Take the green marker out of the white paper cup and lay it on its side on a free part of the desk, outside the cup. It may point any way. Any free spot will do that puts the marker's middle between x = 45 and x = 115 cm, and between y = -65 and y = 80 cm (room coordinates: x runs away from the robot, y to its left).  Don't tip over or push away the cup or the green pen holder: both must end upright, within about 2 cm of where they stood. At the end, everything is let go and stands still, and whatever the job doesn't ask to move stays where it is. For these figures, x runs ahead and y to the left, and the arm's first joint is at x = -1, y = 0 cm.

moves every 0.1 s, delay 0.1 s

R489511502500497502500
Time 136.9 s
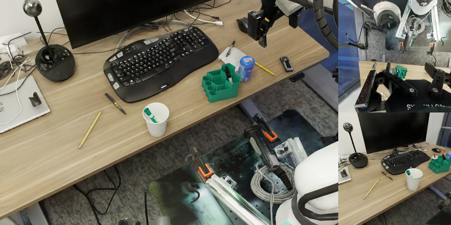C554 R564645410524597498417519448088e603577306

R479521504501493504500
R478521504500493504500
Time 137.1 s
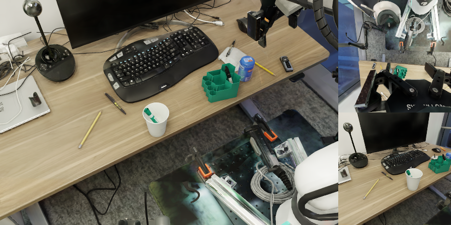C554 R564645411524597498417519448088e603577306

R473526504500491505489
R469529504500490506489
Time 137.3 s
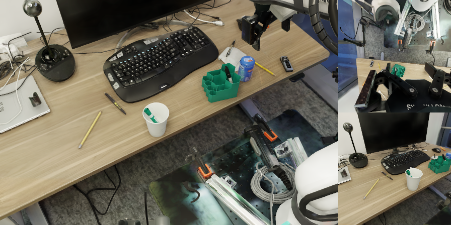C554 R560649412522597500419518445087e603576307

R464532505500488507491
R472526503500490505500
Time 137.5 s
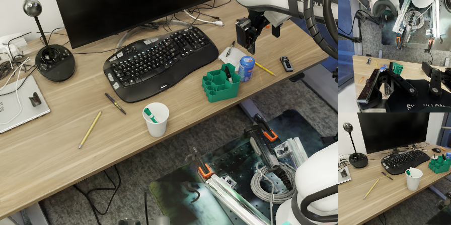C554 R556653413520598501421517441077e603576308

R471526503500490505494
R469527504500489506494
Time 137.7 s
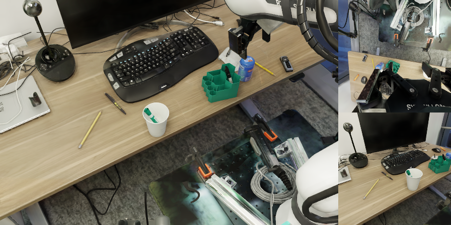C554 R553657413518598502423516439077e602575310

R464531505500488507495
R472525503499490505500
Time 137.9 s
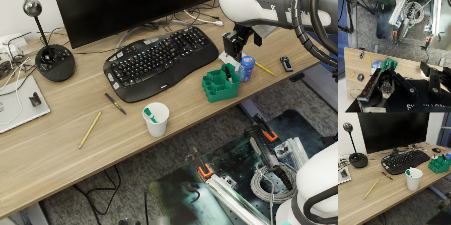C554 R548661414515599504426514434071e602575312

R471526503499490505493
R469527504500489506493
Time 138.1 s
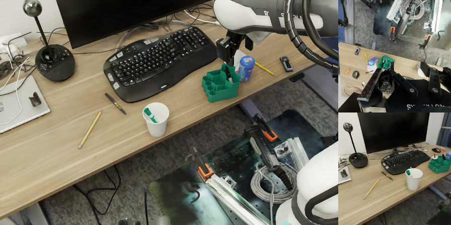C554 R545665415514599504428513432071e601574314

R464531505500488507494
R472525503499490506500
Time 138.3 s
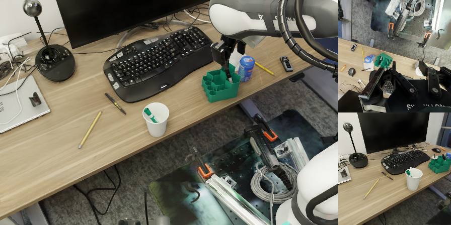C554 R541668416511599505431512429063e600574316

R472526503499490506493
R469527505500489506493
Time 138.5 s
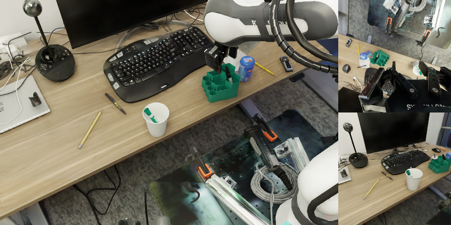C554 R536674417508600506435510425064e598573320

R465531505500488507494
R472525503499490506500
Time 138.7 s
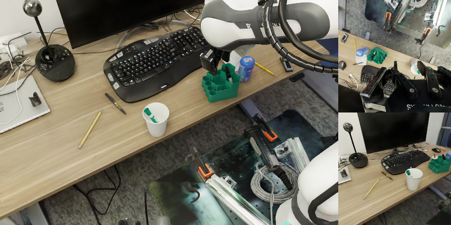C554 R532677418505600507438509422056e596572322

R471527503499490506493
R469528505499489506493
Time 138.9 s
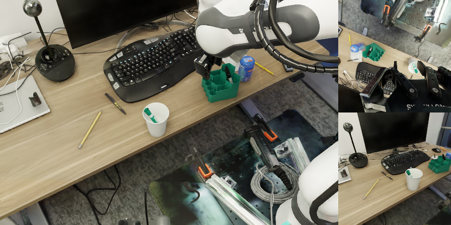C554 R527682418502600507442507419056e594572326

R465531506500488507495
R473525504499491505500
